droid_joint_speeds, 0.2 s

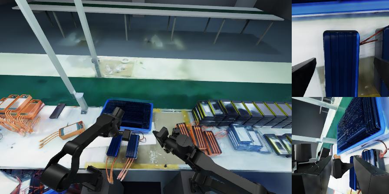R joints 52 43 23 3 6 79, 203 -40 192, 67 69 -29, -4 -36 -93, 30. L joints -20 79 53 -56 -2 -12, 233 190 78, 14 -2 -99, -15 -99 0, 85. Camera -102 30 815, 68 -2 -73, 1 -100 3

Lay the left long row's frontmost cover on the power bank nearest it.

[0.00, 0.00, 0.00, 0.00, 0.00, 0.00, 0.65, -0.42, -0.66, 0.02, -0.41, -0.14, -0.34, 0.00]
